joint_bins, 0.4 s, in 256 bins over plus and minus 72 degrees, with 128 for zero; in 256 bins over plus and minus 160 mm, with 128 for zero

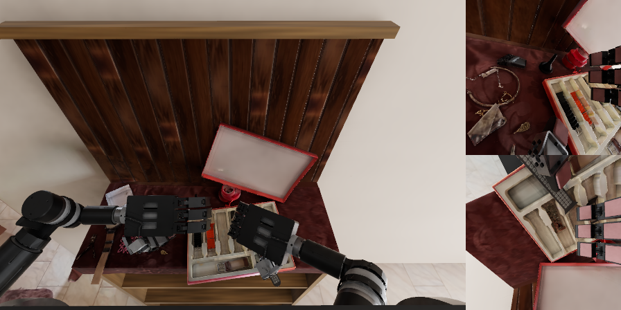R joints 99 -96 -122 -111 -153 -54 124, 383 -82 61, -18 53 -83, 98 13 -14, 63, tips -27 91 162, -20 155 180, -25 178 157, -23 197 129. L joints 51 57 128 91 51 58 106, 431 165 65, -46 -51 -73, -69 72 -7, 88, tips -27 -96 159, 5 -185 190, -4 -211 168, -5 -228 137. Torso joints 154. Base. Camera 111 0 741, 69 0 -73, 0 -100 0

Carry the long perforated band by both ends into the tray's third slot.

144 149 126 121 171 117 119 136 128 128 128 128 128 128 128 128 128 128 128 128 128 128 128 128 128 128 128 182 128 128 128 128 128 128 128 128 128 128 128 128 128 128 128 128
